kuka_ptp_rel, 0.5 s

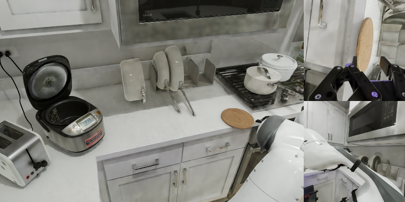R joints -68 35 4 -95 73 112 -36, 487 -540 42, 87 30 -40, 39 12 92, 48. Camera -153 253 810, 78 -24 -58, -30 -95 0

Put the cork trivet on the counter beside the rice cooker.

PTP_REL {A1 -1.11, A2 1.50, A3 0.74, A4 -0.06, A5 2.63, A6 -1.60, A7 -2.58}
GRIP(39.5)
